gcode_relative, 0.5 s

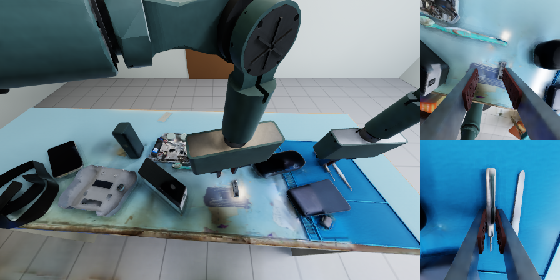R 705 -348 19, 13 1 -99, 6 -100 0, 10. L 635 -30 93, 14 3 -99, 22 -97 0, 29. Base. Camera 466 0 403, 65 2 -76, 1 -100 -2

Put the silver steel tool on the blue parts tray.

T1 G91 G1 X0.0 Y0.0 Z0.0 A0.0 B0.0 C0.0 S0.0
T2 G91 G1 X-1.7 Y-30.8 Z-43.4 A-0.2 B0.2 C-13.5 S27.3
